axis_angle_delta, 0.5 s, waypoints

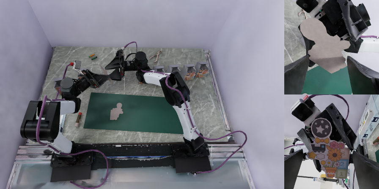R 391 117 210, -7 100 7, 2 7 -100, 88. L 370 132 204, 67 -74 7, -53 -41 74, 68. Camera -160 24 952, 48 -9 -87, -8 -100 6

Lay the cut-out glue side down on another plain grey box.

right position: -0.4 0.3 -0.4; rotation: -0.43 0.50 0.75 2.1; gripper: 8.8
left position: 0.0 0.1 -0.1; rotation: 0.33 0.78 0.53 0.6; gripper: 5.8
